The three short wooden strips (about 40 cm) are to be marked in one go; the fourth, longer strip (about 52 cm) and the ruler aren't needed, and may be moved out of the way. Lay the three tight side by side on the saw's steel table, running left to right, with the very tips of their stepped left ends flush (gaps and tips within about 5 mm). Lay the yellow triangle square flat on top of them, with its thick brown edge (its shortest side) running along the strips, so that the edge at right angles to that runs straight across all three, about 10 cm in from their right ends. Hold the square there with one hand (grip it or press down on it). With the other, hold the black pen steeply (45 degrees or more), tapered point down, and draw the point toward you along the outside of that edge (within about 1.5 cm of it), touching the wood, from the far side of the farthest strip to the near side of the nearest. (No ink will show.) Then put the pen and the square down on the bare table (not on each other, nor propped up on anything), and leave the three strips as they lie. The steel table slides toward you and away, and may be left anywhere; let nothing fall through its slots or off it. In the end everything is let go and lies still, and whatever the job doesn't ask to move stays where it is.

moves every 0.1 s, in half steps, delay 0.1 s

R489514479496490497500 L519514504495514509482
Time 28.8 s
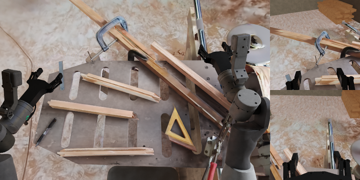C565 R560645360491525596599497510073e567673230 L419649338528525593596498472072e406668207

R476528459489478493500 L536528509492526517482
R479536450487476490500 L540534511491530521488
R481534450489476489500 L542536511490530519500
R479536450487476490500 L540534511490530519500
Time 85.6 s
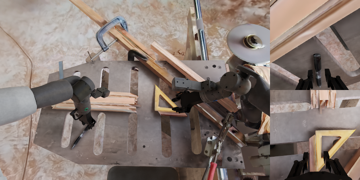C565 R529691320440580504506499600031e612605258 L438709304486597480583500444025e402597277

L500460502515500488507
L502466502515498490505
L502480502507498495500e486480482
L502484502505500495500
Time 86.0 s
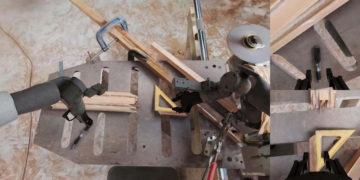C565 R529691320440580504506499600031e612605258 L438702304492599488583500444031e394592271

L500482502509500495500
L500482500509500493500
L500482502507500495500
L502482502507500495500
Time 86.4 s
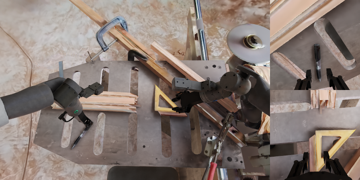C565 R529691320440580504506499600031e612605258 L438699304495600493583500444032e391590267

L502482502509500495500
L502486502507500495500
L502492502
L502496502
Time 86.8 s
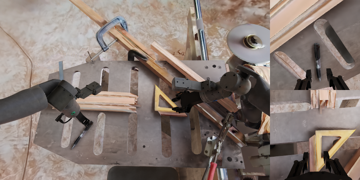C565 R529691320440580504506499600031e612605258 L438696304498600498583500444032e388590264

hold
hold
hold
hold
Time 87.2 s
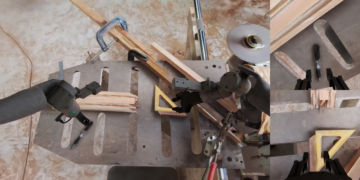C565 R529691320440580504506499600031e612605258 L438696304498600498583500444032e388590264

hold
hold
hold
hold
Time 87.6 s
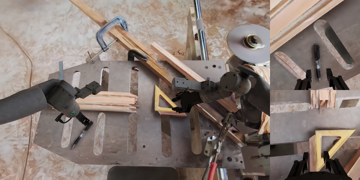C565 R529691320440580504506499600031e612605258 L438696304499600498583500444032e388590263

hold
hold
hold
hold
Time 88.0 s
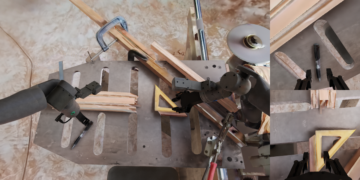C565 R529691320440580504506499600031e612605258 L438696304499600498583500444032e388590263

done
